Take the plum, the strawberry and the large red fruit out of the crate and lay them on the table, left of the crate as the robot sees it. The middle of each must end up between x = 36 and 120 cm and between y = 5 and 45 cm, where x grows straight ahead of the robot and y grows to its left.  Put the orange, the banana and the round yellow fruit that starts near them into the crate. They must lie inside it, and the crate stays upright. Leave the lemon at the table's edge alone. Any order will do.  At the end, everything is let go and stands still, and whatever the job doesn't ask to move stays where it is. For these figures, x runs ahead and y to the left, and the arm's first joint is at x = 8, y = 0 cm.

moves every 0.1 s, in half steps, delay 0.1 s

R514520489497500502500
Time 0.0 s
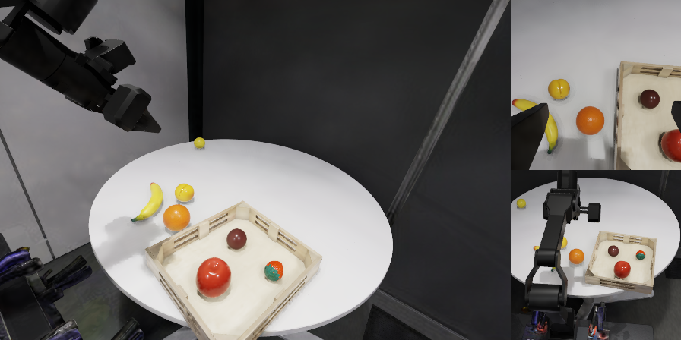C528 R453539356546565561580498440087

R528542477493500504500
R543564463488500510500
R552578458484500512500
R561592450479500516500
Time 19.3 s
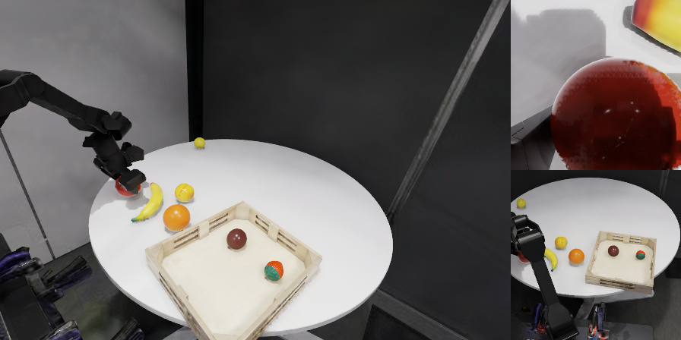C528 R412615409513595528582505444065

hold
hold
hold
R500500500500500500522
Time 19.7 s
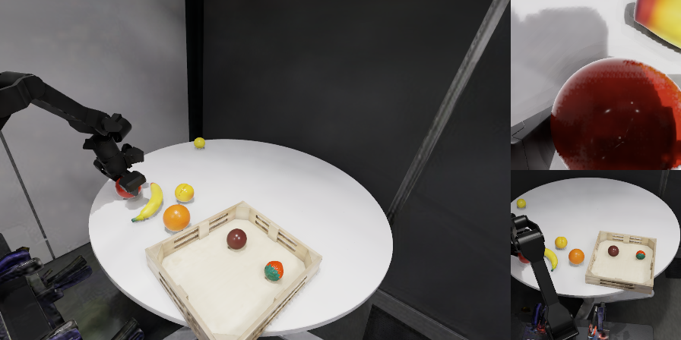C528 R412615409513595528582505444065

R500498500500500500522
R500498500500500500516
hold
hold
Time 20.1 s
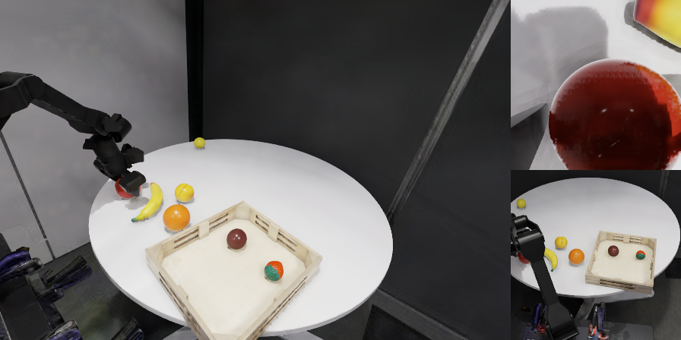C528 R412615409513595527582505444086

hold
R496474490
R493448481
R501420476
R510410470499502498500
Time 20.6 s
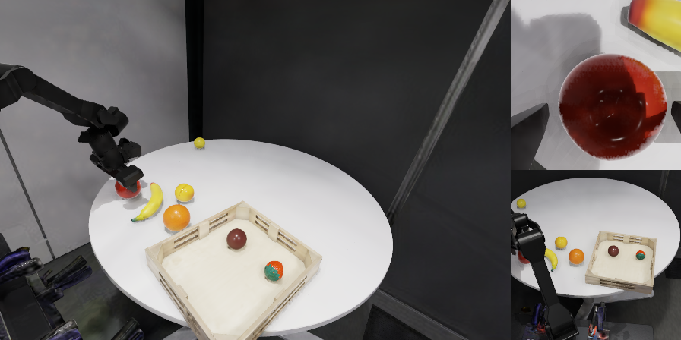C528 R411606406513595528582505444086

R546426476501504494500
R581444482503506493500
R617480490501506490500
R631500498503508489500
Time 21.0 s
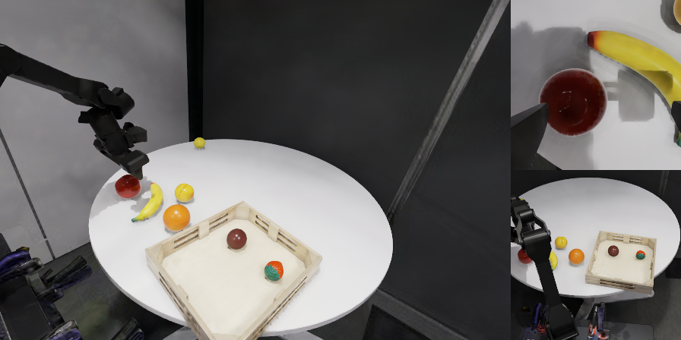C528 R426594403518594528580502440086

R626510501503506489500
R614510501501506490500
R587506502500504493500
R567506501
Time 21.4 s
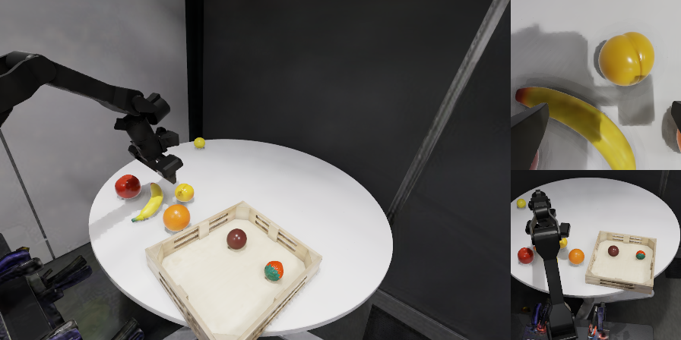C528 R450596403526593528577498437086

R535504499
R512500500
hold
hold
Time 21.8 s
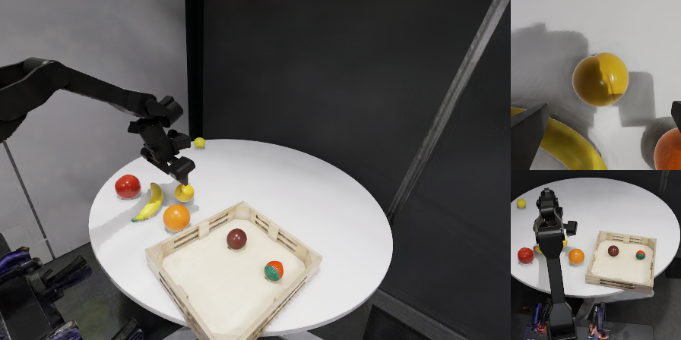C528 R453597402526592528578497437086

hold
hold
R508524509
R518546517
R520568525
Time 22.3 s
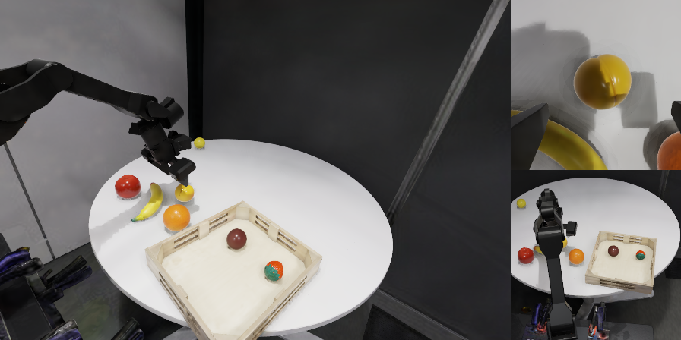C528 R454601404526593528577498437086

R522576527
R518562522
R514546515
R508520509
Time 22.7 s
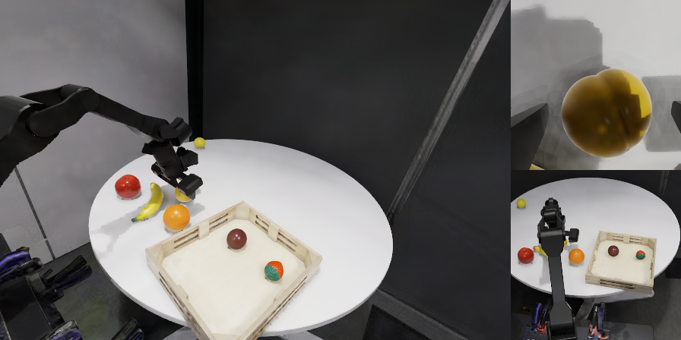C528 R458614408526593528577497437086

R500506504
hold
hold
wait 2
R502500499500502500460
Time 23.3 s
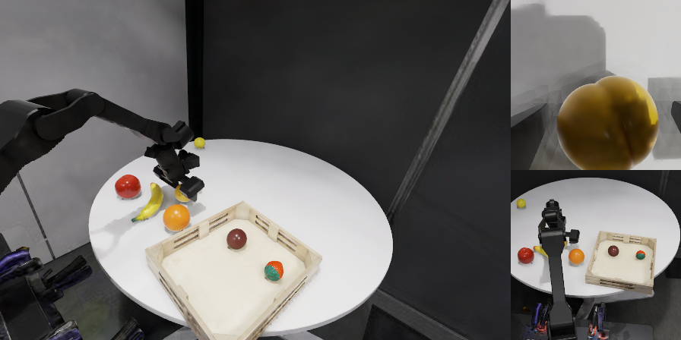C528 R458615408526593528577498437079

R500500500500502500460
R500500500500500500476
R500502500500500500492
R497502499500500500493
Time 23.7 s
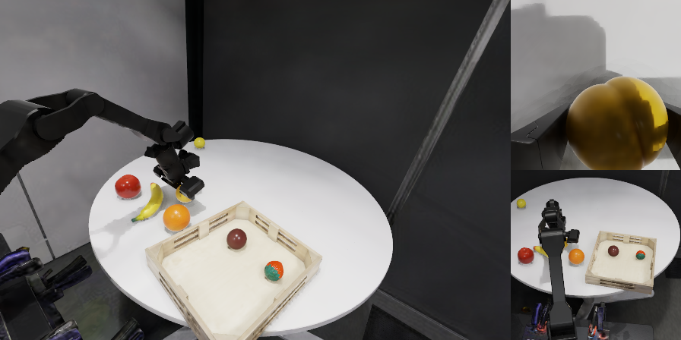C528 R458615408526593528577498437054

R502502499500500500493
R499502498500500500493
hold
hold
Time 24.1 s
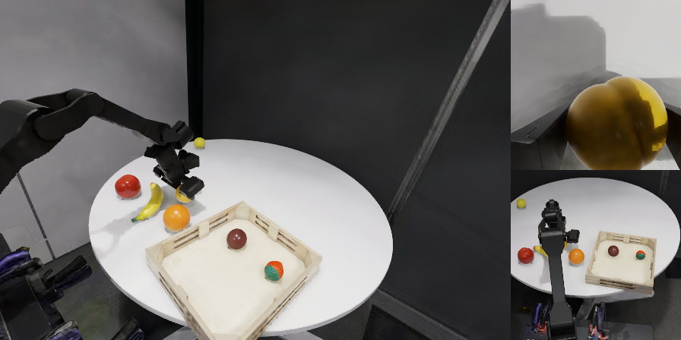C528 R458615408526592528577498437054

hold
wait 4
R501476497
R501450494
R511424479
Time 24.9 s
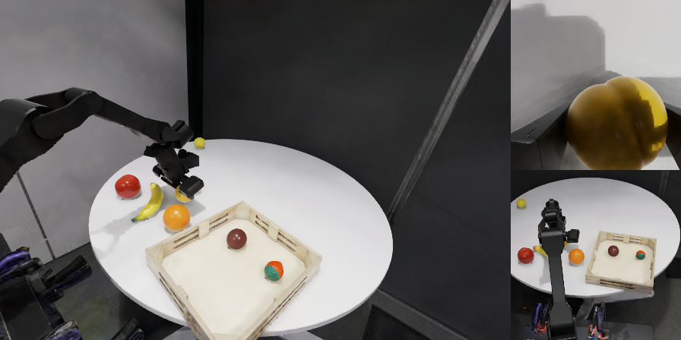C528 R458611408526593528577498437054

R519414462
R533430429499504498490
R545448406499508498490
R554476390498510501490
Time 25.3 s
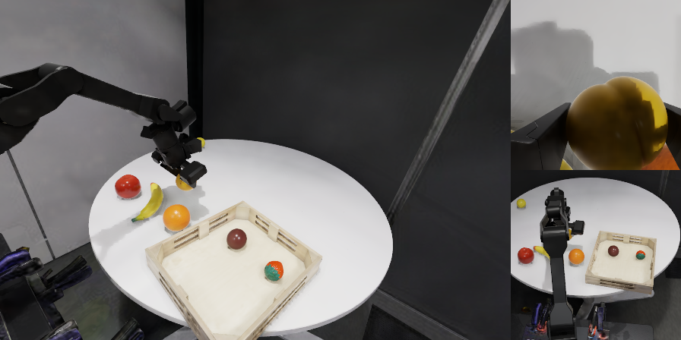C528 R464596395527592527575497434053

R556492387500510500490
R558504386500510500490
R557514384499510498490
R558514386499510498490
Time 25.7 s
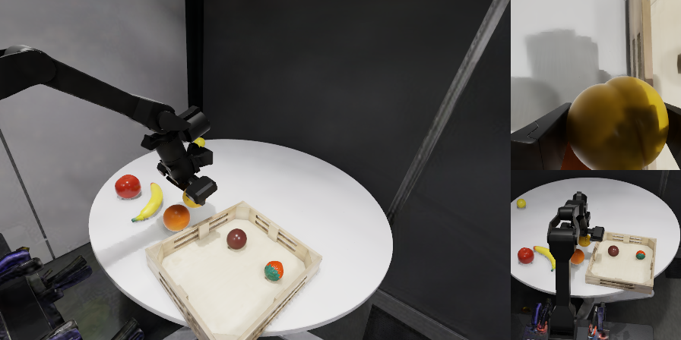C528 R475596372528593525570497429053

R558514386500510500490
R558516386500510500490
R558516386499510498490
R558524386499510498490
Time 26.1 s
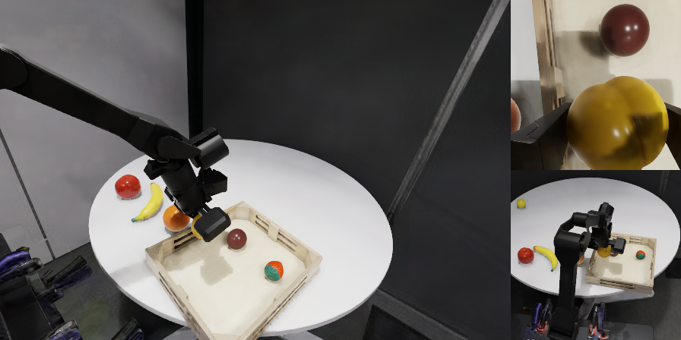C528 R487599348530593522565497424053

R557528388500508500490
R550540403502506499490
R545548417
R526550448
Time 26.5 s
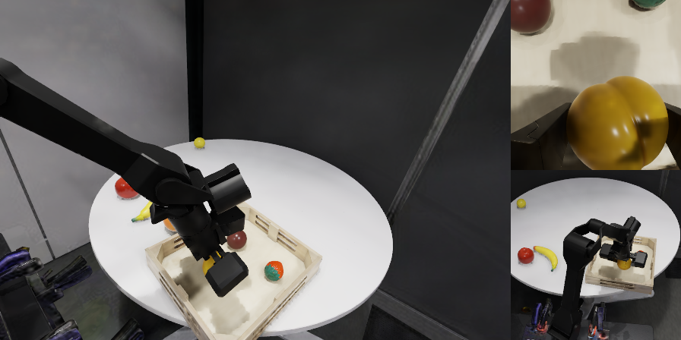C528 R497607328532592522561498421053

R515544472
R506532491
R503524498
R503508501
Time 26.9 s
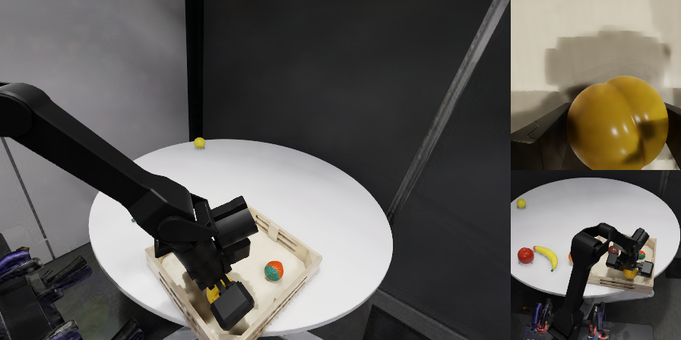C528 R499613325532592522561498421053

hold
hold
hold
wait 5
R500500500500502500529
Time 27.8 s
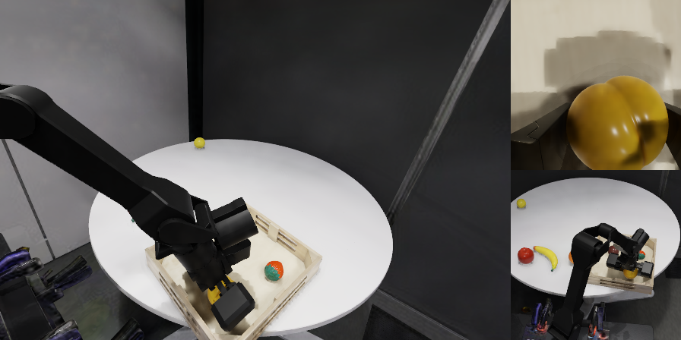C528 R499613325532592522561498421053

R500500500498502501529
R500502500498500501521
R503496501
R503494501
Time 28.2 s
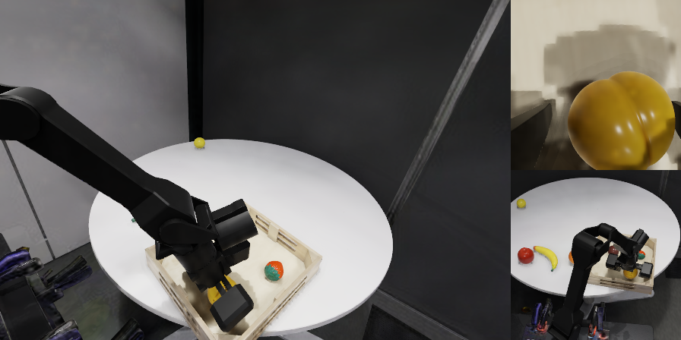C528 R498614325531593522561498421081

hold
hold
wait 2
R494474499502500499505
R489450493500500500505
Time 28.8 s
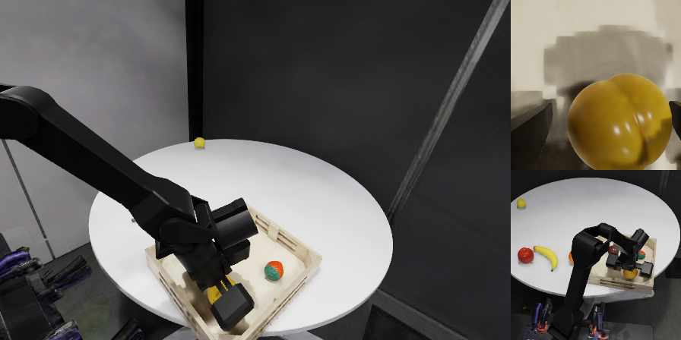C528 R498612325531592522561498421083

R508436509503518498500
R527436528505538497500
R544450541507556493500
R551464543509564492500
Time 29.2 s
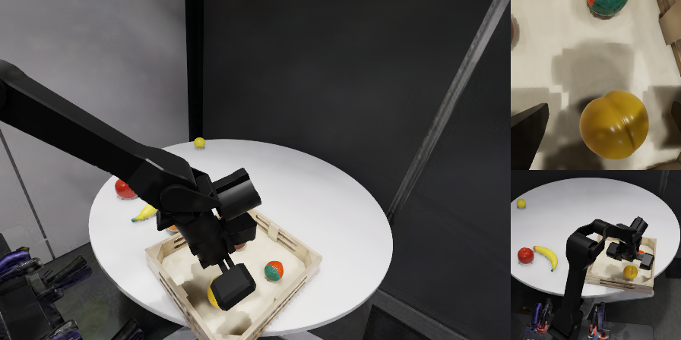C528 R503600329539591516543498410087

R555480543509568492500
R557482545509566492500
R552488541508554495500
R547490537507542496500
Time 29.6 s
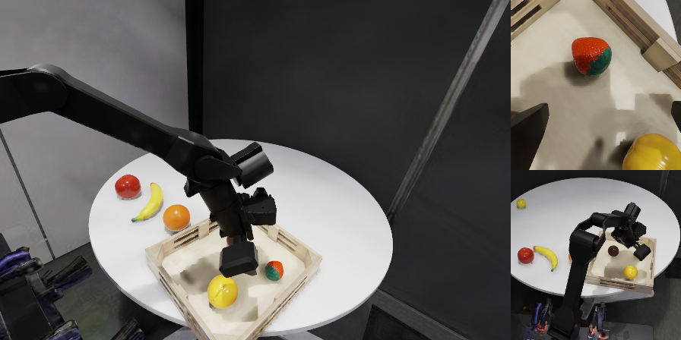C528 R514597337548588501499501400087

R526496519503522498500
R509500506500508500500
R498504501
hold
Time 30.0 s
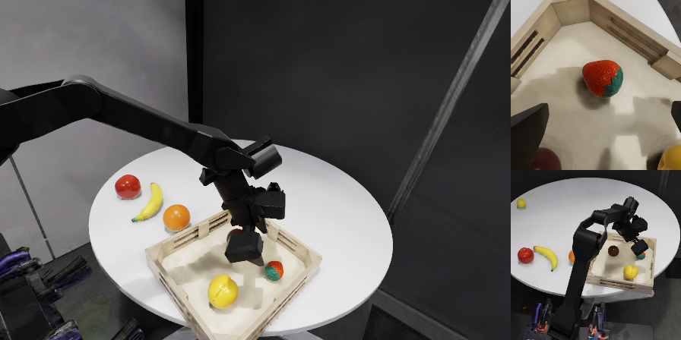C528 R517597340548588497490502401087

hold
hold
R516524499500500500484
R530544502500500500484
R540566500
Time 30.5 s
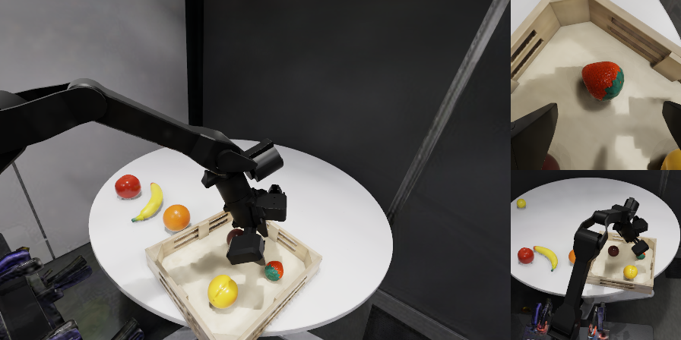C528 R520601339548588497490502401065

R543570501502498499505
R535560499
R526548500
R515522502
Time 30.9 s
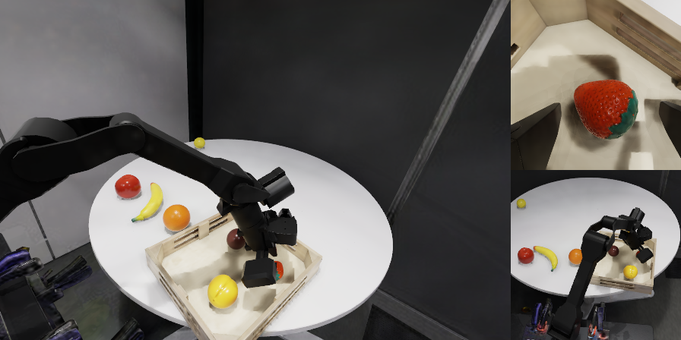C528 R527613339548588497490502401069

R506506501
hold
hold
hold
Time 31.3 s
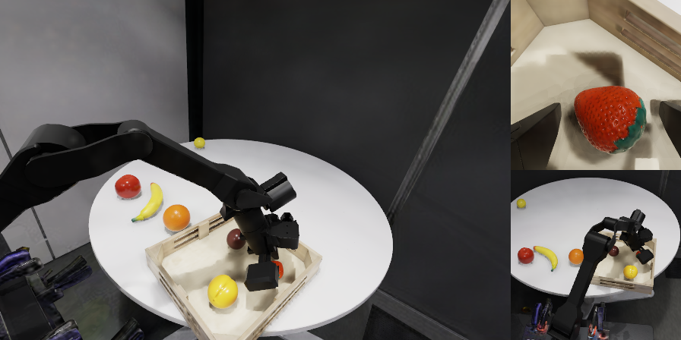C528 R527614339548588497490502401069

R500500500500500500462
R502500499500500500462
R500500500500500500477
R502500499499502498492
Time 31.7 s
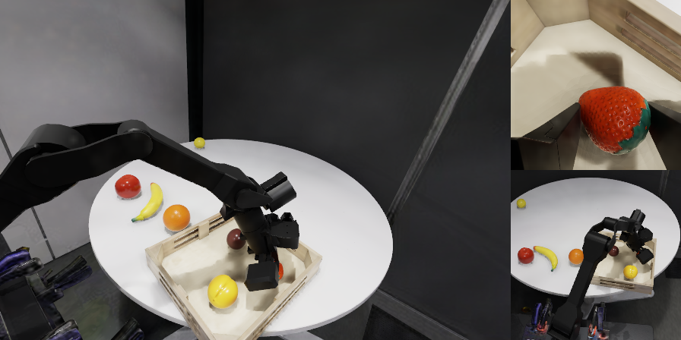C528 R527614339548588497490502401039

R500502500500500500493
R499502498500500500493
hold
hold
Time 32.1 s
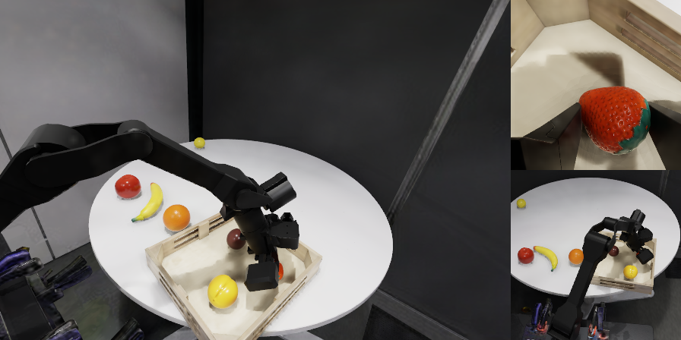C528 R527614339549587497490502401039

hold
hold
R497474502498500501504
R492450505
R478426521502494499500
